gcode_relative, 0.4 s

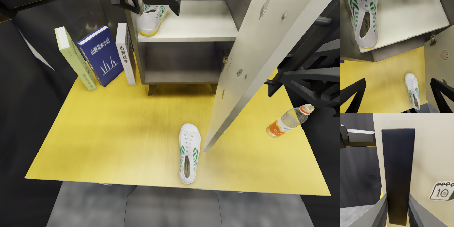R 382 -147 493, 17 98 1, 98 -17 0, 28. L 603 54 467, 46 -25 -85, -30 -95 12, 99. Base. Camera 217 25 651, 50 -1 -87, 0 -100 1

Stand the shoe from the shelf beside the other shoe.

T1 G91 G1 X-0.1 Y-0.3 Z0.0 A0.0 B0.0 C0.0 S0.0
T2 G91 G1 X32.7 Y-22.0 Z-27.8 A22.1 B3.6 C8.2 S99.1
